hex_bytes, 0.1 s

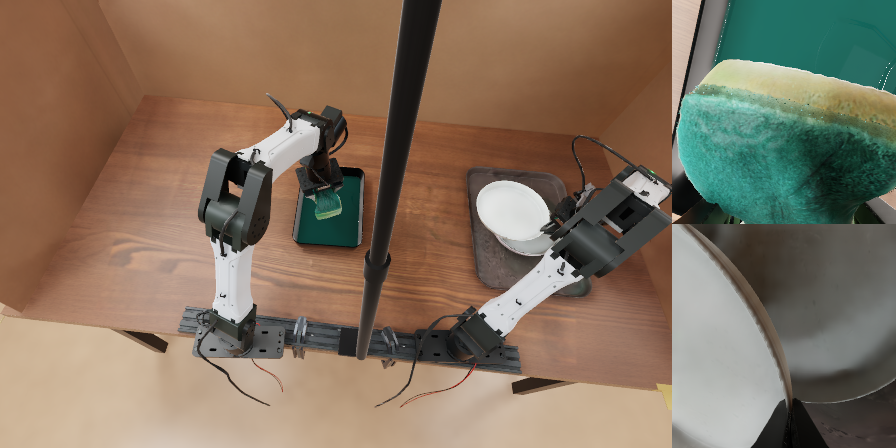R 548 766 454, -30 92 25, 71 39 -58, 2. L -16 750 544, 8 99 7, 95 -10 30, 48. Camera 870, 2 86 52, 100 -2 0

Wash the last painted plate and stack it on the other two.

8618947D97FF7E281AFFF82482283F8377C7887886
